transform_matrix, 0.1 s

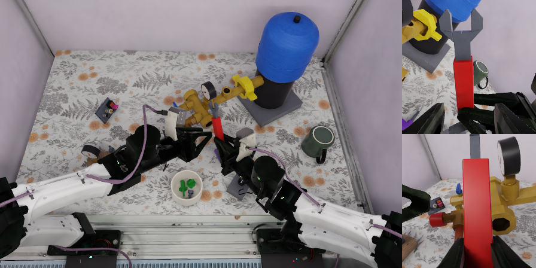R 238 -86 219, 83 56 -10, 53 -82 -19, 18. L 234 -33 260, 53 -83 -19, -61 -52 60, 41. Camera -161 4 956, 49 -4 -87, -1 -100 4
right matrix: 0.188 0.532 0.826 0.238 -0.105 -0.825 0.555 -0.086 0.977 -0.191 -0.099 0.219; gripper: 0.018
left matrix: 0.592 -0.606 0.532 0.234 0.206 -0.524 -0.826 -0.033 0.779 0.598 -0.186 0.260; gripper: 0.041

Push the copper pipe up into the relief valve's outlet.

right gripper: 0.000
left matrix: 0.599 -0.616 0.511 0.242 0.226 -0.483 -0.846 -0.040 0.768 0.623 -0.151 0.259; gripper: 0.042
